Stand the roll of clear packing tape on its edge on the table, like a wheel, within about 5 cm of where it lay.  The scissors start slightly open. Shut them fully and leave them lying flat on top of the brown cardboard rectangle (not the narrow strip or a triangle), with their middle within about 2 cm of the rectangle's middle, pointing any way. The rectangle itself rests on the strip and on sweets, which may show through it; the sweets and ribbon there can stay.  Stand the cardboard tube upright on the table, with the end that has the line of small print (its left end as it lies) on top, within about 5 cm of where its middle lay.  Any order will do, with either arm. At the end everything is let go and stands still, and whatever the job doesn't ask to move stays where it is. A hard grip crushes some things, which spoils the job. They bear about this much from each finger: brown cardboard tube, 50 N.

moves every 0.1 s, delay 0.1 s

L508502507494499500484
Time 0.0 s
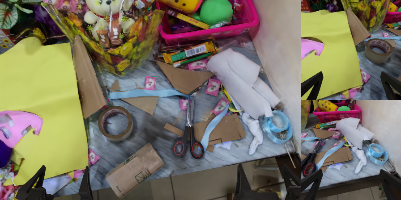C570 R561639259501537593600500499099e570636138 L446639258501537593600501498099e434636138

R501498502 L515502514489498499484
R501498502 L532497529483498497460
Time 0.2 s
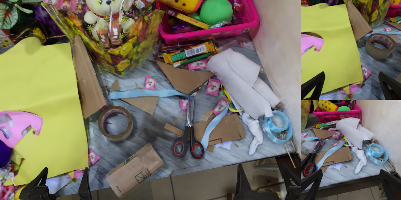C570 R561639259501537593600500499099e570636138 L448642258500547588600501500082e436637142

L541498538477497497470
L547496547477498497467
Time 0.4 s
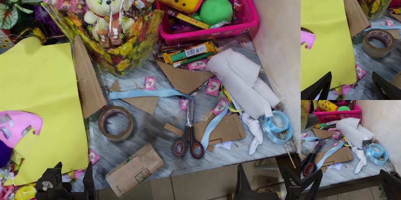C570 R561639259501537593600500499099e570636138 L454643264497563578600501503051e442637154

L548497549477498497486
L545498549477498498492e524475584
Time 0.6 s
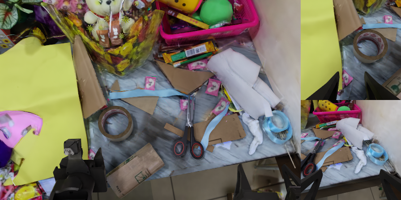C570 R561639259501537593600500499099e570636138 L463642272497575566600500505035e449635169

L545498549477498497500e520466582
L538501545480499500500
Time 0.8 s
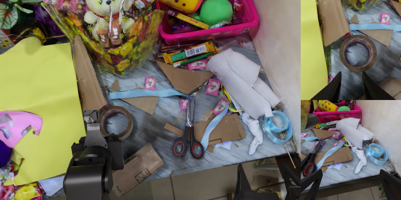C570 R561639259501537593600500499099e570636138 L472641281497585553600499507035e453629185

L537505541481499499500
L525518522487500500500
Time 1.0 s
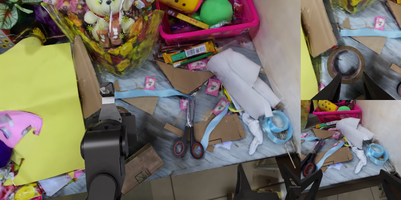C570 R561639259501537593600500499099e570636138 L479641289497591542600500508035e457622197

L511525510494500500500e497488516
L499524498496499500500e490499502
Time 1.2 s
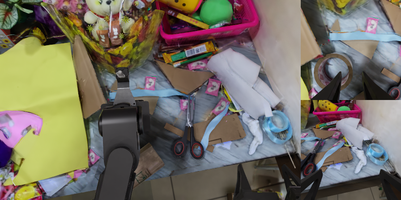C570 R561639259501537593600500499099e570636138 L484643292500592539600497508035e459619201

L492514498498500504500
L490504501
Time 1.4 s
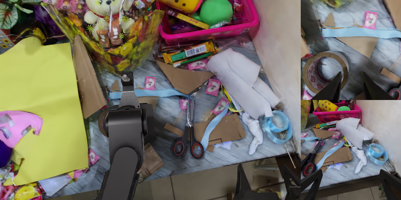C570 R561639259501537593600500499099e570636138 L484646291498593537600499506035e459618202

L491503501
L491503500
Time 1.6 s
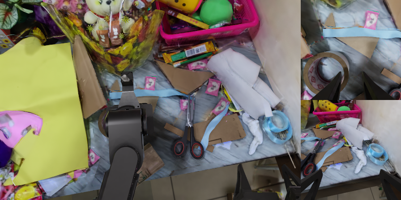C570 R561639259501537593600500499099e570636138 L484646291498593537600499506035e458618202

L491503500
L493503500
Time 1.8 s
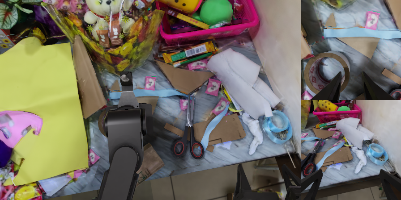C570 R561639259501537593600500499099e570636138 L483646292498593538600500507035e458618202

L496503500
L499503499
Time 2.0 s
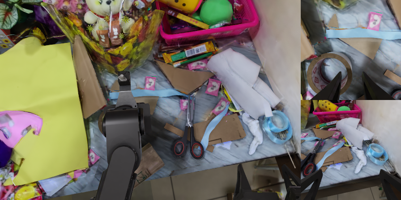C570 R561639259501537593600500499099e570636138 L482646292497592538600500507035e458619202

L499503499
L499502499
hold
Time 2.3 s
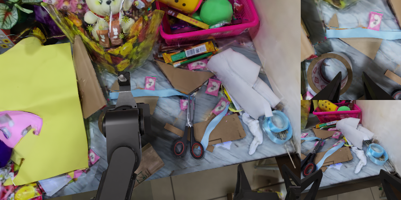C570 R561639259501537593600500499099e570636138 L482646292497593538600500507035e458619202

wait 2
L499508499
L499515499
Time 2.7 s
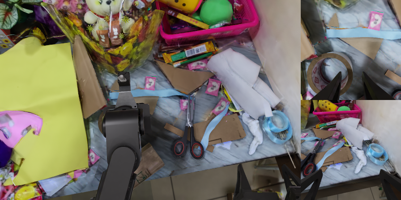C570 R561639259501537593600500499099e570636138 L482647292497592539600500508035e458619201

L499522498
L498523498e491500501
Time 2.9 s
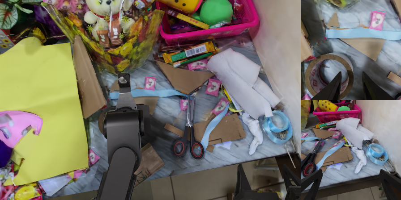C570 R561639259501537593600500499099e570636138 L482651292496592539600501508035e457619201

L499519498e489498503
L496513500
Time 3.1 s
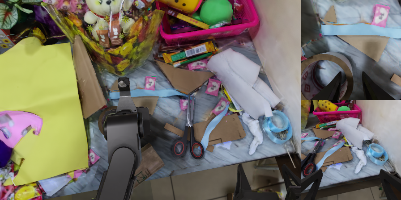C570 R561639259501537593600500499099e570636138 L481655292497593538600500508035e455619201

L502506500
L505502499
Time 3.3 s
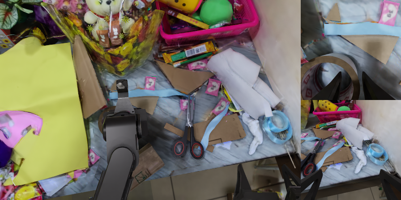C570 R561639259501537593600500499099e570636138 L480657292495593538600501509035e454619201

L506499500
L506499500
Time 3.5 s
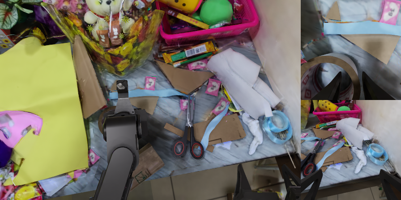C570 R561639259501537593600500499099e570636138 L480657292495593538600501509035e454619201

L506499500
L506499500500501499466
L505499500500501499466
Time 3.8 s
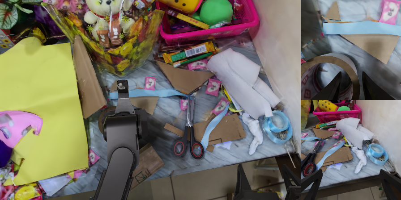C570 R561639259501537593600500499099e570636138 L480657292496593538600501508020e454619201

L504499500500500499481
L502499500500500500487
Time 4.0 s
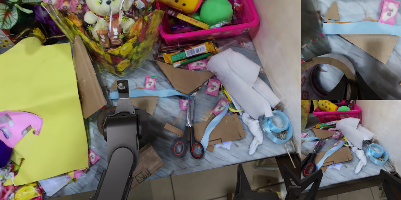C570 R561639259501537593600500499099e570636138 L480657292496593538600501508014e454619201

L503499500500500500487
L502499500500500500487
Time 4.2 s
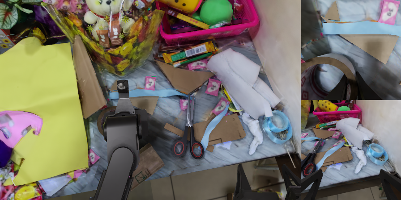C570 R561639259501537593600500499099e570636138 L480657292496593538600501508014e454619201

L502491500
L502483500
L502477502
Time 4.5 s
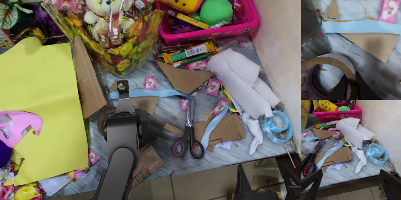C570 R561639259501537593600500499099e570636138 L481657290496594534600501508014e454619201

L501471506503500500490e490493508
L500475507504500499490e490493508
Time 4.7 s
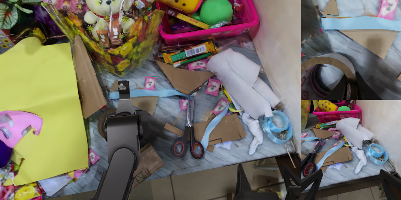C570 R561639259501537593600500499099e570636138 L482655289497594533600500509014e454619202

L495479511505501501490
L491481512505499501490
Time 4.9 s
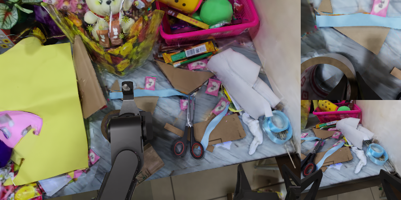C570 R561639259501537593600500499099e570636138 L483654288498594533600500507014e453618202

L493482511505499501490
L494483511504499501490
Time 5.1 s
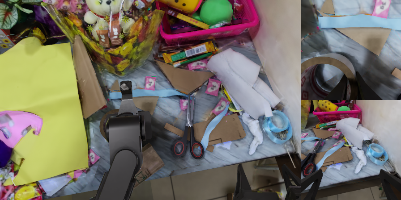C570 R561639259501537593600500499099e570636138 L483654288497594533600500507014e453618202

L494483511504499500490
L495486509504500500490
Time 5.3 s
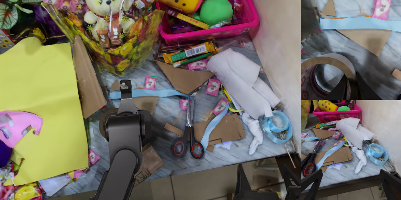C570 R561639259501537593600500499099e570636138 L482651290497594535600500508014e452618203

L497493504
hold
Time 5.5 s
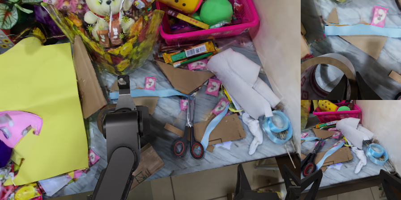C570 R561639259501537593600500499099e570636138 L481650291497593537600500508014e452617203

hold
hold
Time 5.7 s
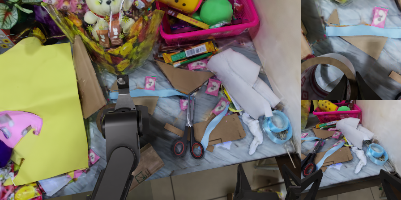C570 R561639259501537593600500499099e570636138 L481650291497593537600500508014e452618203

L497493493503499494490
L494487487505497489490
L487481478509495481490
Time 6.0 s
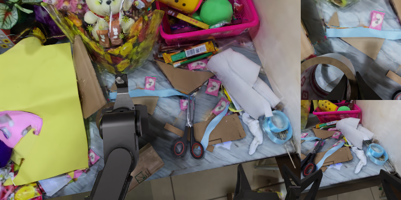C570 R561639259501537593600500499099e570636138 L481645291503591542599493509014e451620200

L485481472510494476490
L483483477512493475490e481523459
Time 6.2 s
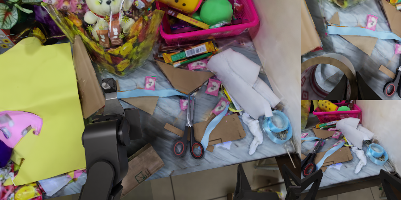C570 R561639259501537593600500499099e570636138 L479642286517587546596475512014e448624194

L486485486513493475490e484518464
L483491491512493478490
